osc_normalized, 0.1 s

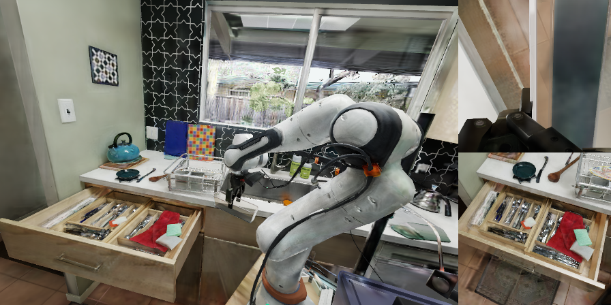R 297 -133 59, -1 3 -100, -10 99 3, 75. Camera -86 472 529, 57 -77 -29, -78 -61 10

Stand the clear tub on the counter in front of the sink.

[-0.015, -0.088, 0.008, -0.001, -0.002, 0.045, 0.22]
